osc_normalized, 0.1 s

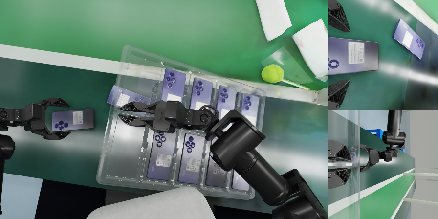R 326 118 249, 10 94 -33, 99 -10 0, 11. L 322 345 22, 10 -64 -76, -99 -15 0, 92. Camera 216 -13 1011, 16 1 -99, 6 -100 0

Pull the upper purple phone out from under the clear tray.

[0.000, 0.000, 0.000, 0.000, 0.000, 0.000, 0.99, -0.001, -0.002, 0.023, 0.000, 0.000, 0.000, -1.00]
